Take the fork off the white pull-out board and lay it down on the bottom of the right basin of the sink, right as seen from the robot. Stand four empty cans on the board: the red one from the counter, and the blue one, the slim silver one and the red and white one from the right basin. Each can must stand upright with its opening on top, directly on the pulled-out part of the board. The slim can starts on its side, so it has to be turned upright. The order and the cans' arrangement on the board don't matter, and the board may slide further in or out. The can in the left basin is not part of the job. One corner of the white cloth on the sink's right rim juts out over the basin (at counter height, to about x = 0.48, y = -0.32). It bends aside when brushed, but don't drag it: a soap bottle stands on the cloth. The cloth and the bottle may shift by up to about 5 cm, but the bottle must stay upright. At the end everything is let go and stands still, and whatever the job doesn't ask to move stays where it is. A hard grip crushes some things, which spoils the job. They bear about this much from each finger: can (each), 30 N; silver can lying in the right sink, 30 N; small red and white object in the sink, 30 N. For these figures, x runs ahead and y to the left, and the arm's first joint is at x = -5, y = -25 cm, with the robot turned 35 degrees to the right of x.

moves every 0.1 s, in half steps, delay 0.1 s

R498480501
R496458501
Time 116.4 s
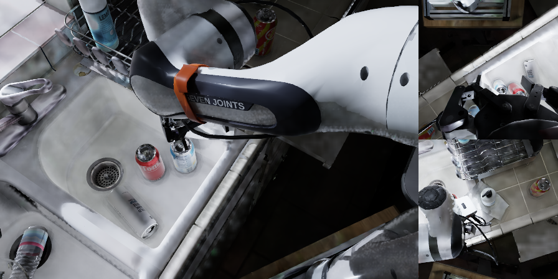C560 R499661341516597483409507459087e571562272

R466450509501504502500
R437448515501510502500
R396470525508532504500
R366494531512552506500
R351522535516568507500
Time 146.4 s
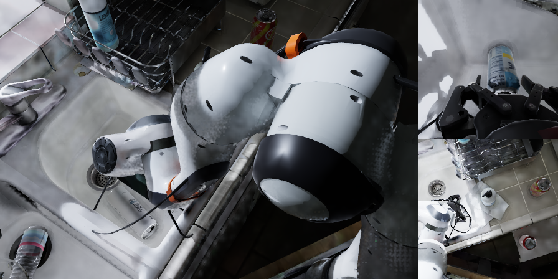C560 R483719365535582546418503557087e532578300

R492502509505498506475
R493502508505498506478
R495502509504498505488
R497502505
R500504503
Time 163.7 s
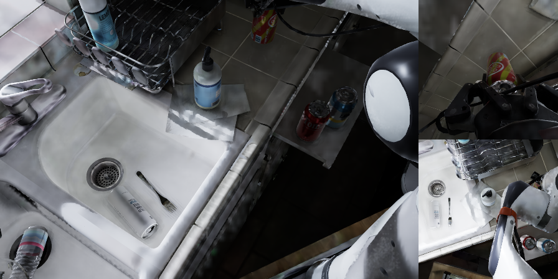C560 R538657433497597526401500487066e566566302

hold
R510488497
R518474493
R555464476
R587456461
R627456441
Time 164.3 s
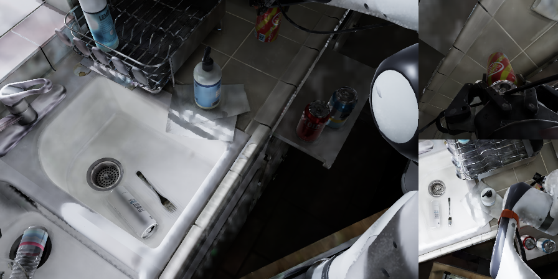C560 R544653432499597526401502487066e570566299

R650460425
R663480415499496506500
R664498414501494507500
R645524424501492507500
R623542436502492506500
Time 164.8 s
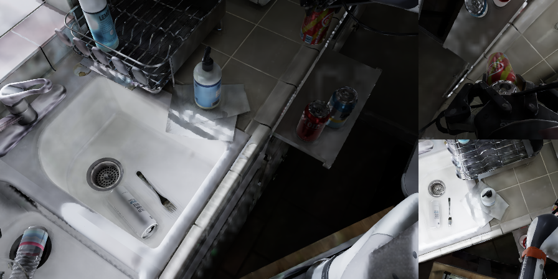C560 R576649420499597525400502490066e583563288

R590568455504492505500
R568588473505492503500
R549624484504492502500
R539650491504494499500
R526662500504496499500
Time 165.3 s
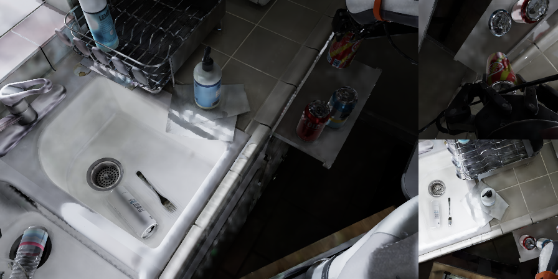C560 R590665412497597524401499488066e588564285

R516666507
R511638514
R514610520505498496500
R518578522505498493500
R519556521505498493500
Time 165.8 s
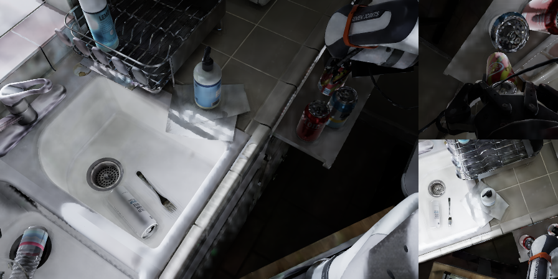C560 R590689411494597524401497487066e580565296

R519538518506498495500
R517526517505500496500
R515516516506500498500
R514508517506500498500
R516510513505500496500
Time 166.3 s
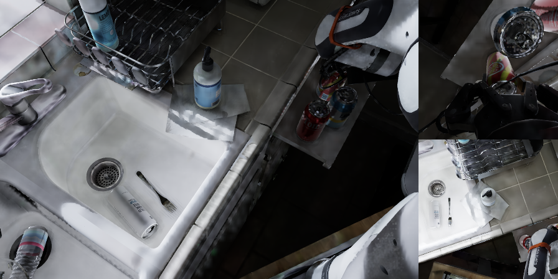C560 R590693412495597524401498487066e574566302

R516510513505500496500
R516508513505500496521
R516508513505500496521
R514508511503500495519
R512504508503500497509
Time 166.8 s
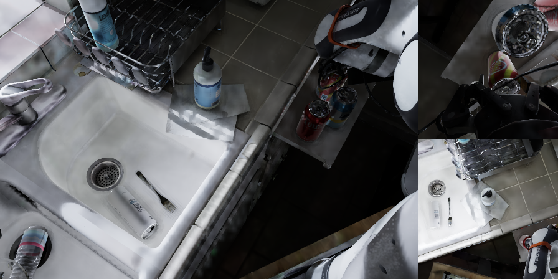C560 R592694412496597525401499487087e573566303

R506498508
R502494506
R500492503
R497494500
R496496498
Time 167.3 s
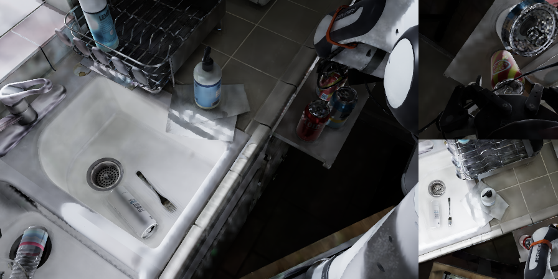C560 R593695414497597526401500487087e572567304

R496498495
R496498495
R496498495
R496498495
R496498495
R496498495
R496498495
R496500495
R498502494
R498502494
R499502496
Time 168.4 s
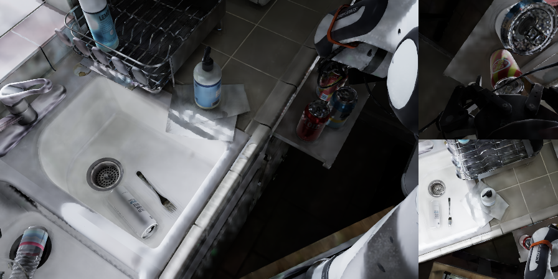C560 R592694413496596526401499487087e573566303

hold
hold
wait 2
R501470502
R501442502
R494416502
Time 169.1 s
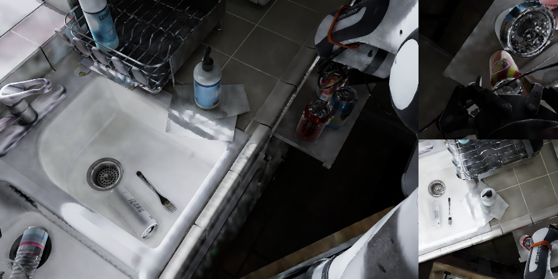C560 R592693413497597525401500486087e575566301

R487402503
R460388499501502504500
R439382495
R409374483501500502488
R392372474500498500488
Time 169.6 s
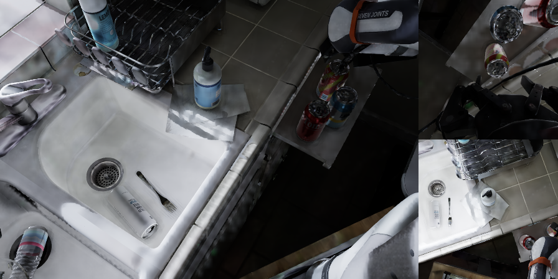C560 R585674413495597525401499484084e586564288

R379378459502494499491
R376386449500492497500
R374400437500490497500
R374412430500490497500
R372422424500490497500
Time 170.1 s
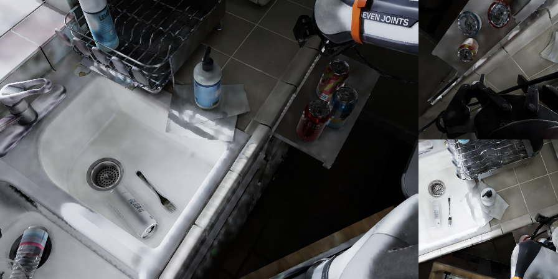C560 R559652403492596525403499475074e594564274

R368432419500488497500
R364444415499488498500
R361452411499488498500
R357464410499488498500
R353472408499488498500
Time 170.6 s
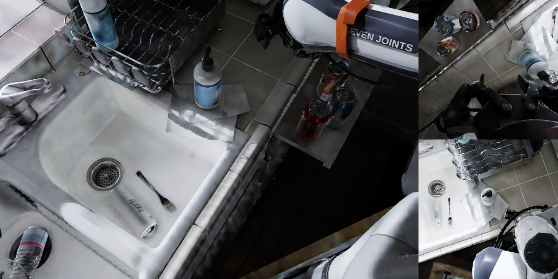C560 R534639388490596525407500464074e598566267

R348490407497488500500
R345504407496488501500
R345526410496488501500
R346544411494488499500
R347570418491488502500
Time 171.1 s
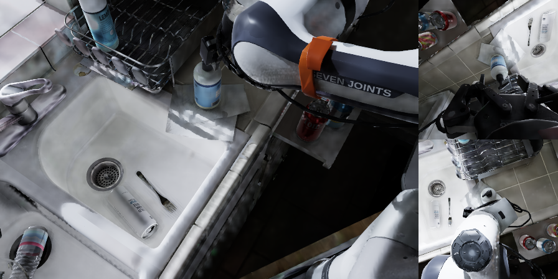C560 R507636369488596525412501453074e596566267

R346590427487486503500
R353614436479486506500
R358630442474486506500
R368644448469484507500
R374652450467482506500
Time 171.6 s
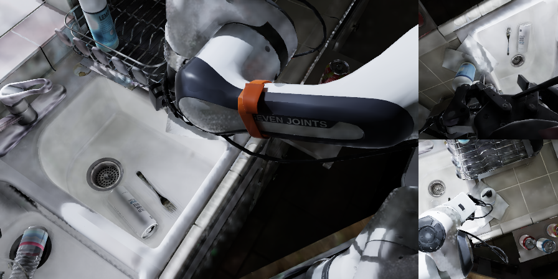C560 R482653354483598513418493443074e586563275

R383658453467482506500
R390662456465480505500
R395666459467482504500
R397668462467482504500
R404674464470484501500
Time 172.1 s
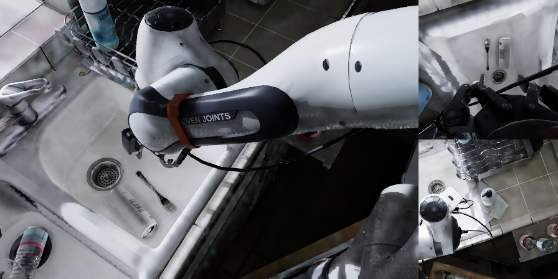C560 R465679341478597488427476436074e565564286

R408678466472486500500
R418682469479490499500
R424684469484494500500
R439662475492498499500
R449638482
